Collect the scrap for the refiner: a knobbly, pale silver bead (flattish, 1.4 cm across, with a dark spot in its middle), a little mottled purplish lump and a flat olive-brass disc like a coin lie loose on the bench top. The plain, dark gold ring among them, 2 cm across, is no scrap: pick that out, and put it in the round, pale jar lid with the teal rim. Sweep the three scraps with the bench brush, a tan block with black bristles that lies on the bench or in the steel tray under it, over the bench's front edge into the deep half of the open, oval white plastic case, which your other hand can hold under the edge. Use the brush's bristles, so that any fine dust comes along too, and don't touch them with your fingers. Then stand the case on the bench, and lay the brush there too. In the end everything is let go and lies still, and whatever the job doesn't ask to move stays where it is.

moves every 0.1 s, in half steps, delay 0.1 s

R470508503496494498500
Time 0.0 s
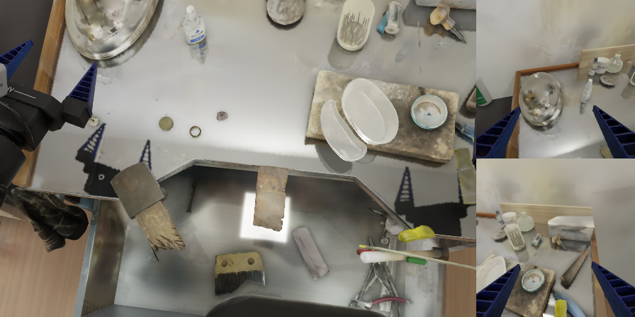C576 R598672313486528595599501514104e603680190 L438668332535524591594498465104e401678211

R440514507491488495500
R424514508489484495500
R448508506494488497500
R450510505496488496500
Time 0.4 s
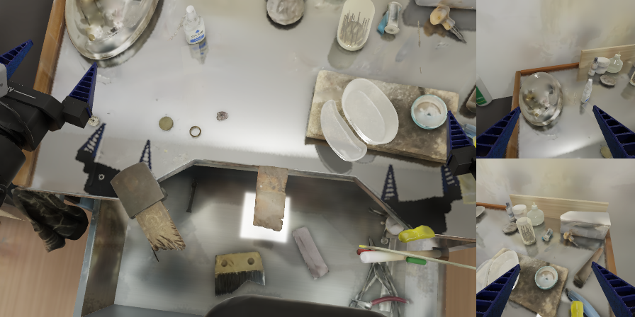C576 R589674314481534592598500521104e604680194 L438668332535524591594498465104e401678211

R438516505491486495500
R426516506489484493500
R450510505493490495500
R448510504496490496500
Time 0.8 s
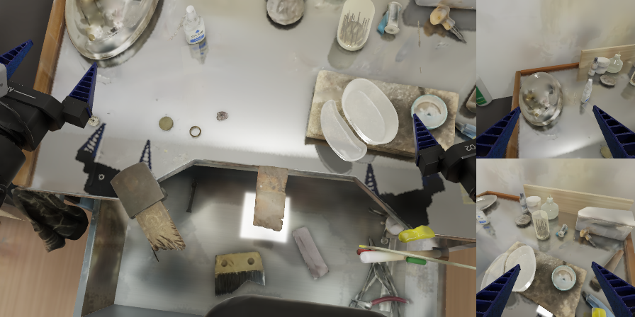C576 R576677315473540588595498530104e605680201 L438668332535524591594498465104e401678211

R436516501491486495500
R426516502491484495500
R452510503495488494500
R450512500493488495486
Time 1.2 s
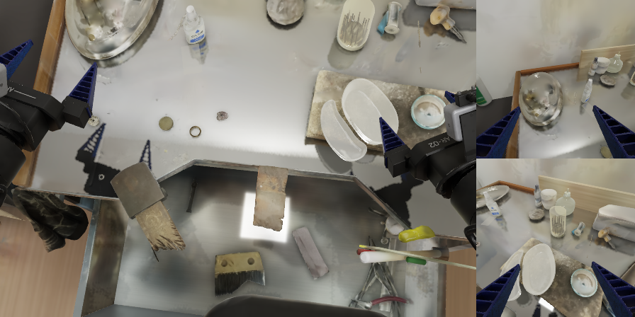C576 R564680316467546583592496539104e605680208 L438668332535524591594498465104e401678211

R437518499491486493486
R428520500491484493492
R452514499494490497500
R452514499494490497481
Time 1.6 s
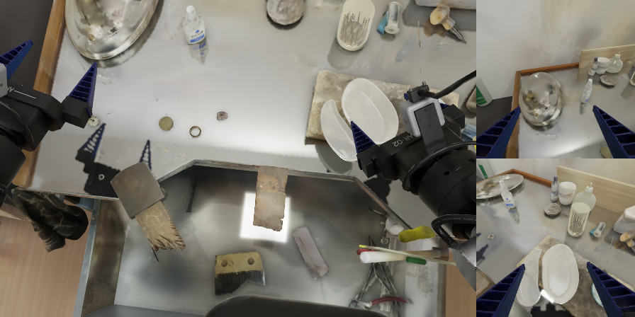C576 R552684316462552577588495547090e604680216 L438668332535524591594498465104e401678211

R439520499491488493481
R427520496491486493490
R451514497493490495500
R451514497493488495482
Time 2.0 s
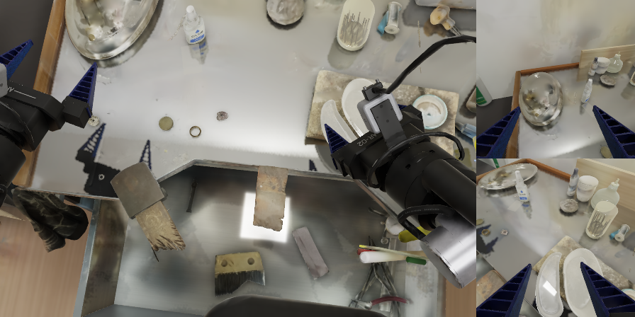C576 R540687315458557570583494555072e600680225 L438668332535524591594498465104e401678211

R439520497493486495482
R429522496491486493490
R455516497493492495500
R454512499495490494484
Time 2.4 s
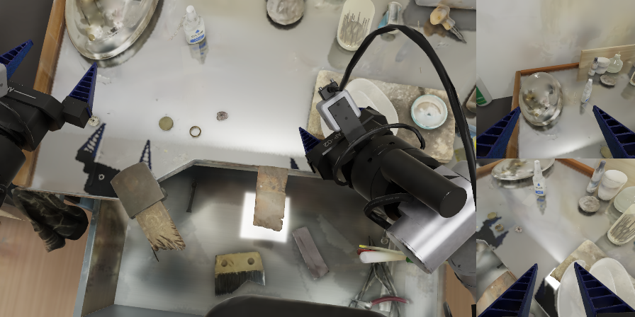C576 R529691315455563563578494562054e595680233 L438668332535524591594498465104e401678211

R441520498491488493484
R429522498491484493491
R460514500494492497500
R460514500493492495500
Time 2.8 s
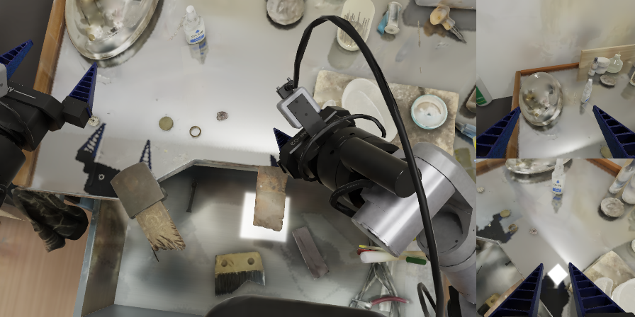C576 R517695314452567556572494569038e589679241 L438668332535524591594498465104e401678211

R444520500491488493500
R430522500491484493500
R456516499493490495500
R454516499493490495500
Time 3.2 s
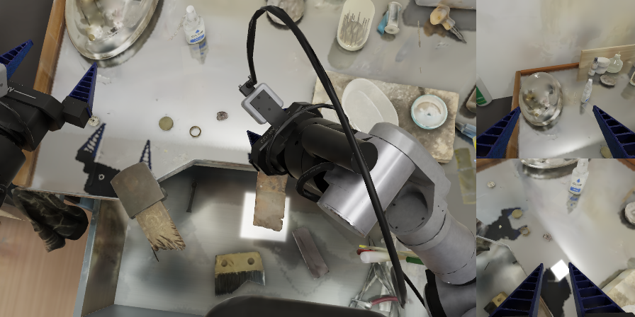C576 R506698315451572548566495575038e581677248 L438668332535524591594498465104e401678211

R442520500491488493500
R434522499489486493500e460472543
R456516501493492495500e479472532
R464512504495494494500
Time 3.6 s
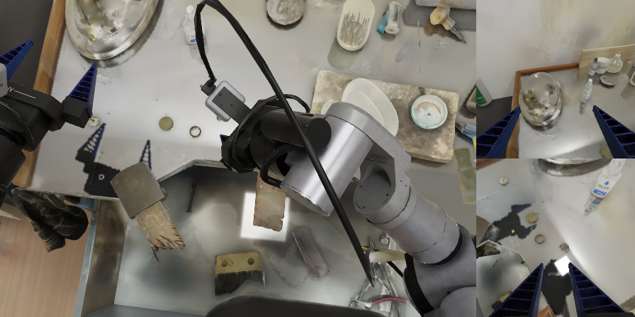C576 R495702314450577540560497580038e574674254 L438668332535524591594498465104e401678211

R462514502496492496500
R464512502496492496500
R474510501496494496500
R478506500496496498500e494476519
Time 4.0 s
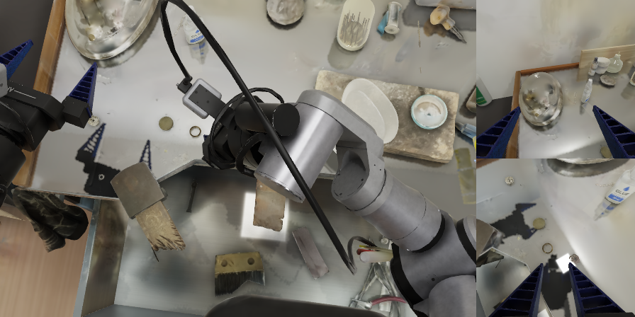C576 R488704315450580535556498583038e569670258 L438668332535524591594498465104e401678211

R482506500498496498500e500474518
R490506503
R488506501498498498500
R486504500
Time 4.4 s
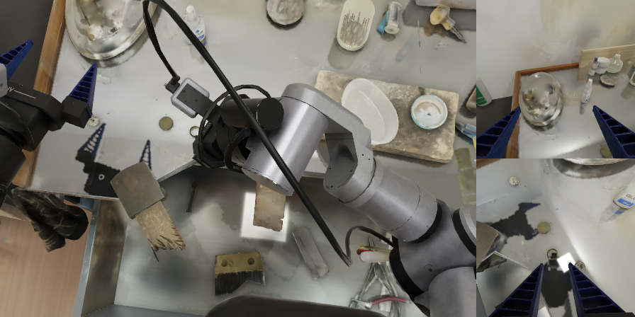C576 R484706315451581532554499584038e568667260 L438668332535524591594498465104e401678211

R486504500498496498500e496480515
R490504501e502478514
R498502504
hold
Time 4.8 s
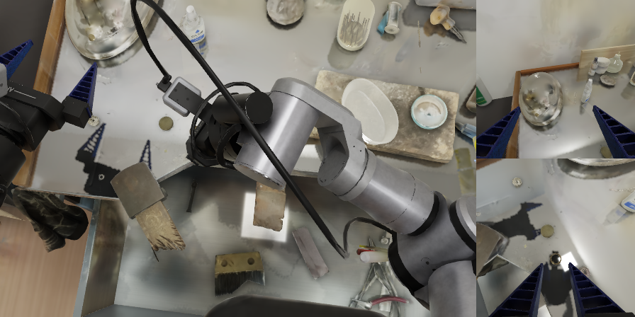C576 R482706315451581530552500585038e567664262 L438668332535524591594498465104e401678211

hold
hold
R492524505
R489544507
R494540503
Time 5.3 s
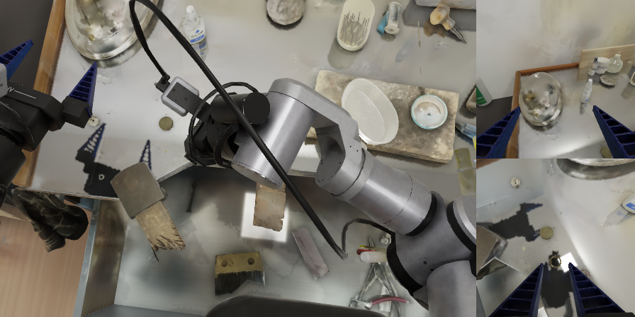C576 R481709316450581531552500585038e566665262 L438668332535524591594498465104e401678211

R498524500
R498520500e509492505
R500514498500500500473e509490505
R504504502500500498473
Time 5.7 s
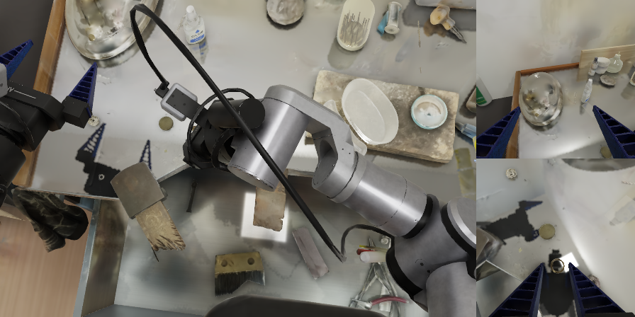C576 R480714316450581530552500585032e566665262 L438668332535524591594498465104e401678211

R500500500500500500485
R500500500500500500492
R500500500500500500492
R500500500500500500492
R500470500
R500440500
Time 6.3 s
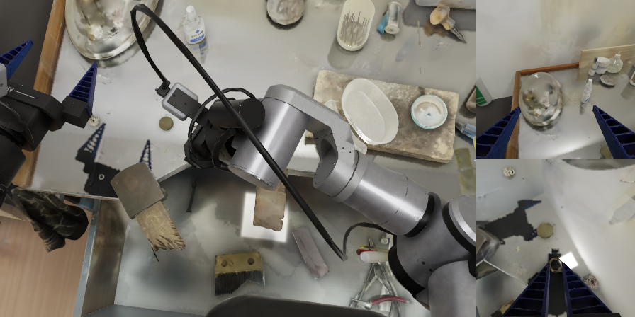C576 R480714316451582530553500585020e566664262 L438668332535524591594498465104e401678211

R498452504
R500486502
hold
hold
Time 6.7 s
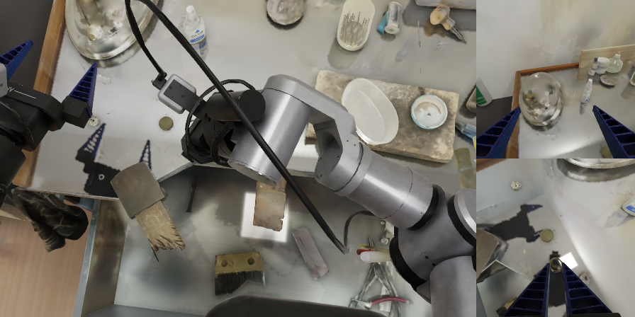C576 R480707316450581531553500585020e567662264 L438668332535524591594498465104e401678211

hold
R528488497
R556476496496500500490
R566468501496500502490
R540478502
R541482504498500502490
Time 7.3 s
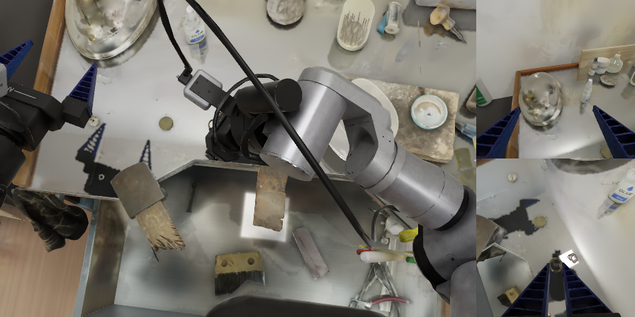C576 R490703316450582529553502585020e575660263 L438668332535524591594498465104e401678211

R555478502494498505490
R569474508496500504490
R543484503
R543486505496500502490
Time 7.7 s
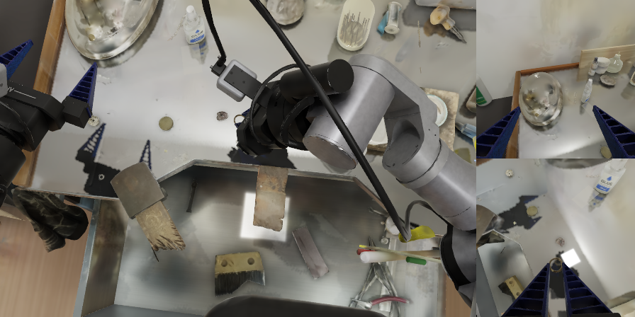C576 R501699316448581526552506585020e583659261 L438668332535524591594498465104e401678211

R555482506494498505490
R572478516494502505490
R545488509
R545488511496502502490
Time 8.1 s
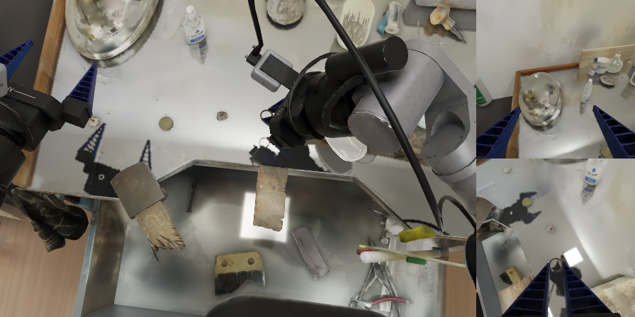C576 R512695318446581523551510585020e590657259 L438668332535524591594498465104e401678211

R557486510494500503490
R570484518494502503490
R566486517492502505490
R568486517492502505490
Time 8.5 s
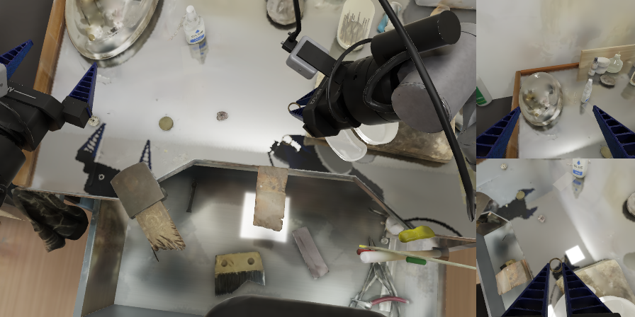C576 R524692320444581519550514585020e595654257 L438668332535524591594498465104e401678211

R570486516492502505490
R570488516492502505490
R570490518494502503490
R570490518496502502490
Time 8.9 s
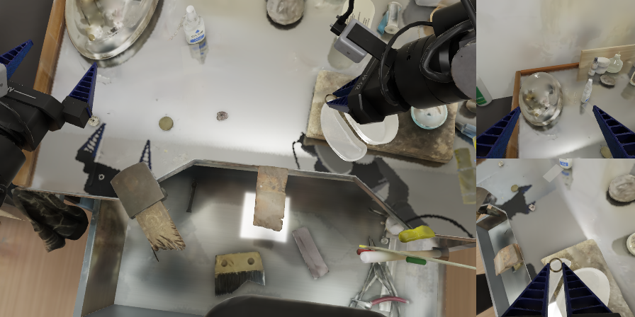C576 R538690322442580515550521584020e599651256 L438668332535524591594498465104e401678211

R544492511
R545498509
R559502508
R576504510e525476487
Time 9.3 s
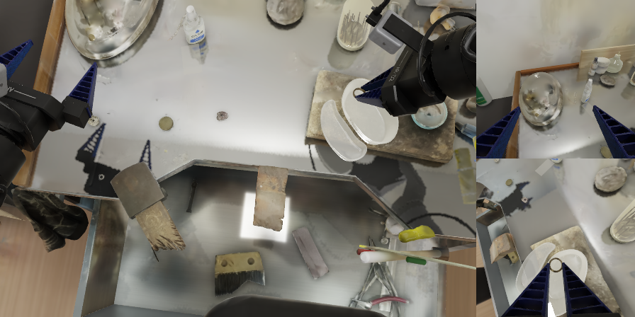C576 R549690324441579514550522584020e601648255 L438668332535524591594498465104e401678211

R545504505e519480492
R547510503504502498490
R556516500508500495490
R568522500508502495490
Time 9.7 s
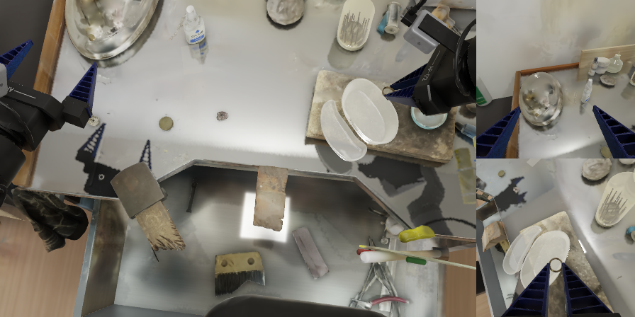C576 R559691325441580515550521584020e605646253 L438668332535524591594498465104e401678211

R556526498511502495490
R547530493511504493490
R537528490511500493490
R530520495509500495490
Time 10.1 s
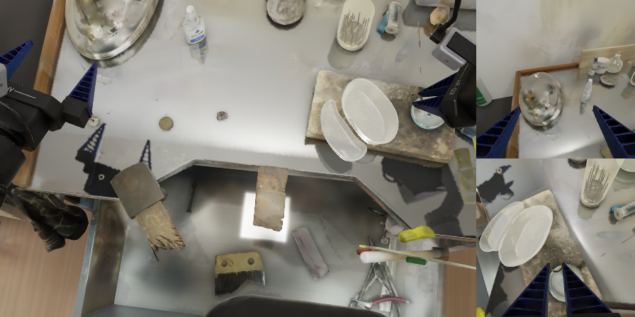C576 R571696324446581522552512584020e611647246 L438668332535524591594498465104e401678211

R524514495508500495490
R516512496506500495490
R512512497506500497490
R510510499506500497490
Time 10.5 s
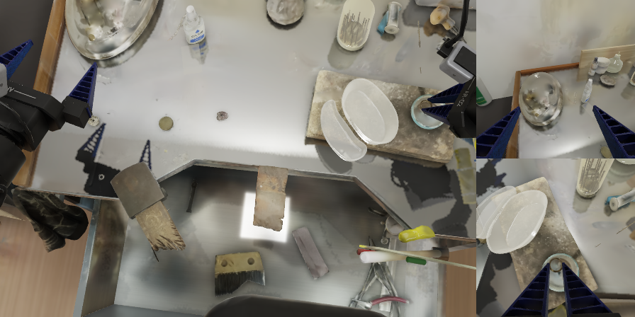C576 R577700323449582526552506585020e614649241 L438668332535524591594498465104e401678211

R512510499
R510508499506500497490
R510508497506500497490
R508508497
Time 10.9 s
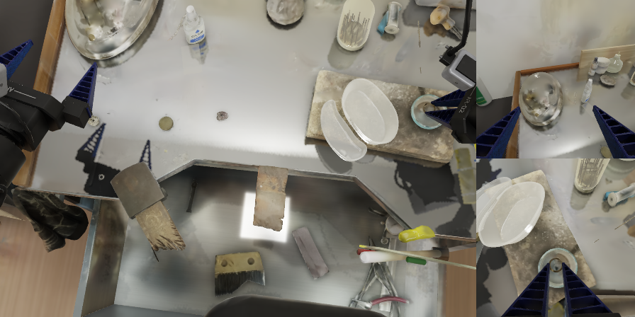C576 R579703322450582529552502585020e615650239 L438668332535524591594498465104e401678211

R506504499
R504500502
R502498504
hold
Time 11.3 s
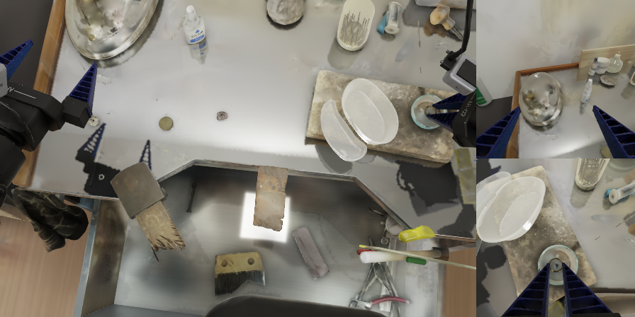C576 R579704322450582529552501585020e616651237 L438668332535524591594498465104e401678211

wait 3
R500510502
R500524502
R500520500500500500514
R500510498500500500509
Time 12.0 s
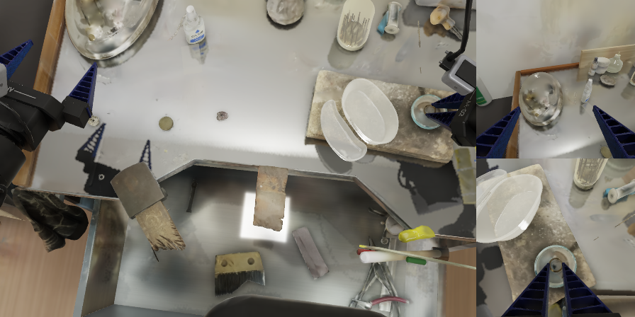C576 R580705323450581530552500585021e615652237 L438668332535524591594498465104e401678211

R500502498500500500505
hold
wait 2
R502472498
R502440500
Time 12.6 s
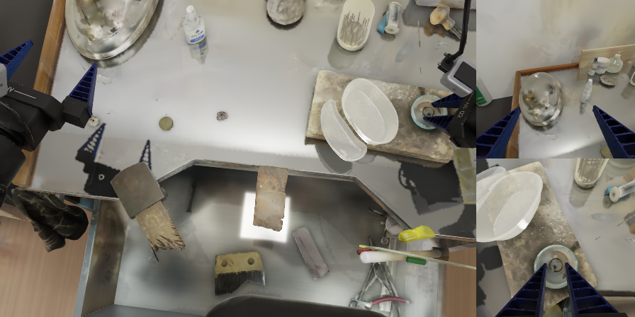C576 R580706322450582530552501585028e616652237 L438668332535524591594498465104e401678211

R498452504
R498486502
hold
hold
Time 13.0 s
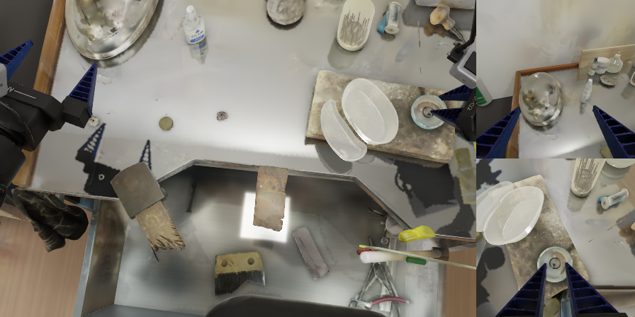C576 R580699323451581531552500585028e616649238 L438668332535524591594498465104e401677211

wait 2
L523516489484502502500
L548532479468502502500
L541516485480504502500
L540518483480504504500
L550534476468502504500
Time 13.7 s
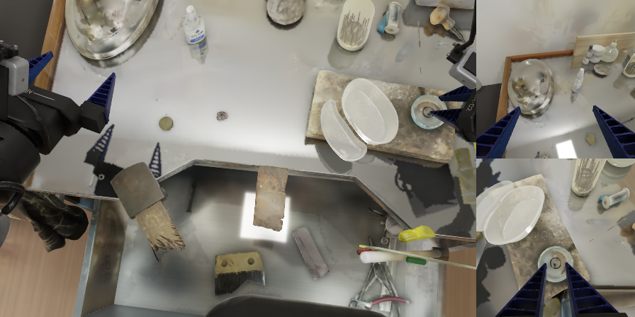C576 R580699322450581530552500585028e616649238 L445673329535539585593493465104e399675217

L542518483478504502500
L540520483478504502500
L549534474468502504500
L540522481478502502500
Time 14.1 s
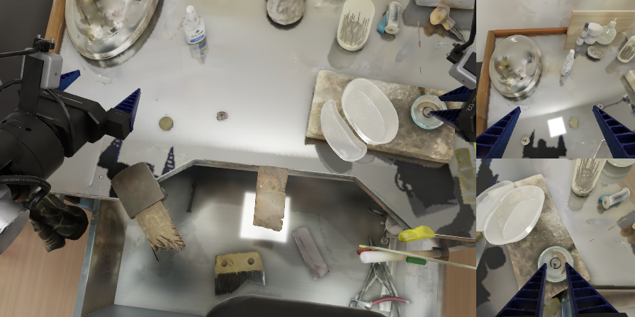C576 R580699322450581530552500585028e616649238 L454679324535557575593487466104e397672228

L540522479480504502500
L549534470470502503500
L540524477476502503500
L540524477478502502500
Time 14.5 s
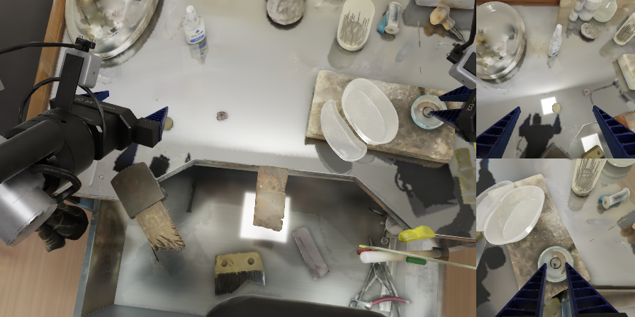C576 R580699322450581530552500585028e616649238 L463685319535570562593482468104e399668240

L545534471470500503500
L543528473476502503500
L543526471478502502500e511472545
L548534462472500503500e511466549
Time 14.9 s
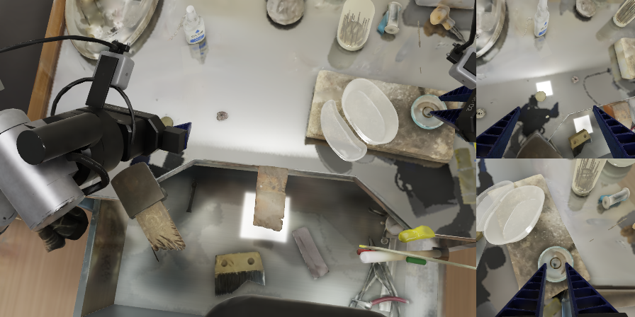C576 R580699322450581530552500585028e616649238 L472691313534580548593477471104e403666250

L543532469474500505500
L542532463476500505500
L546532457476498505500e524484538
L547534455476498505500e522478538
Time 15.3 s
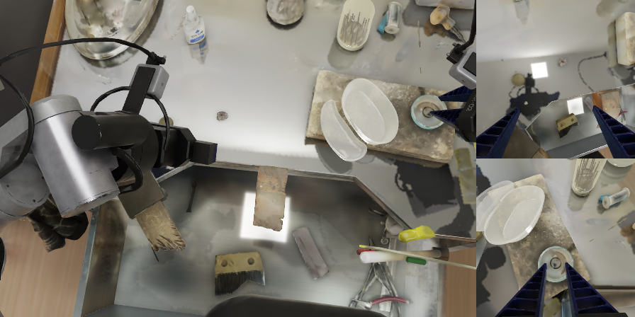C576 R580699322450581530552500585028e616649238 L481698305532589533594475477104e408663258

L527522475486500504500
L527522467488498503500
L533528454485494506500e521488524
L542532447482498504500e523484528
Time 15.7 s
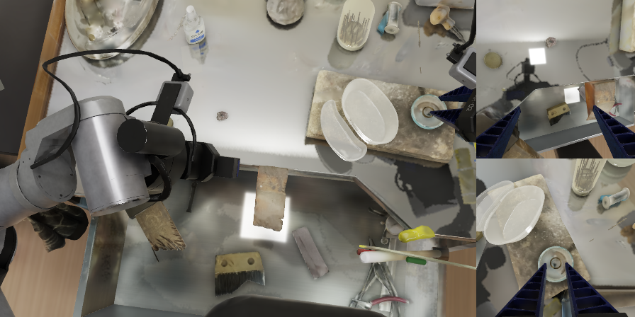C576 R580699322450581530552500585028e616649238 L488703297529593522595475483104e412661264

L525522467490500503500
L522522459492496505500
L526524447493492507500e525492521
L531526436493496507500e529488525
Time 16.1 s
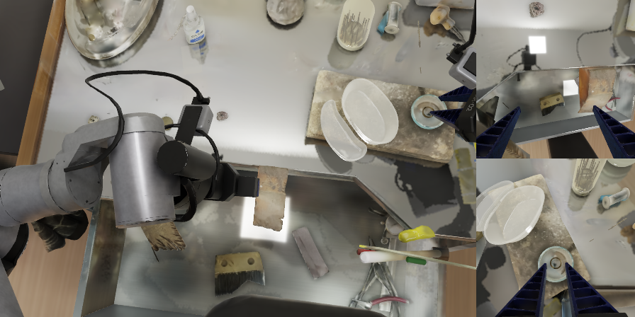C576 R580699322450581530552500585028e616649238 L494709288525596515597477489104e417660268

L516516464
R489490493504496500500 L514516460501498506500
R480480486508492499500 L516522448501490508500e532496519
R476472487510490499500 L523526431499494508500e541494524
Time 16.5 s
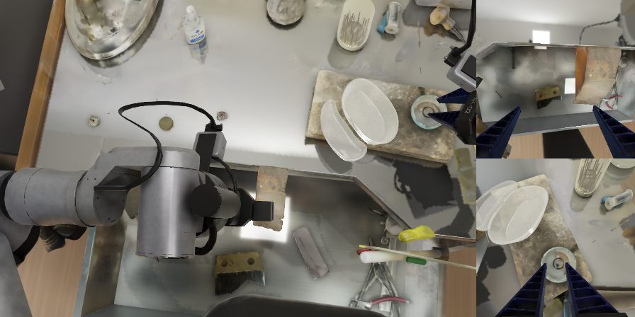C576 R578698321450581530550499586028e617649237 L498713278520597514598481495104e422660271

R476474485510488499500 L517530440501494508500
R476476485510488501500 L515536438499494508500
R476478485510490501500 L513538436497492510500e552510512
R485486492506494499500 L508524461497496506500e530484519
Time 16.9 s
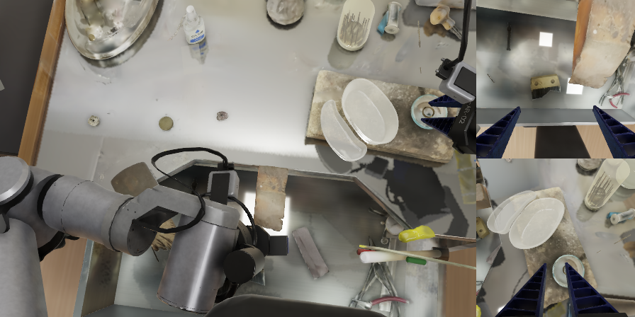C576 R574694318448579531544494590028e619649234 L501719267514598515599486500104e430662273

R485490490506494499500 L503532475498498504500
R480486486508492501500 L497550470497490506500
R476484483510490501500 L499562454493490509500
R483488490506494499500 L497542472495494507500e519494508
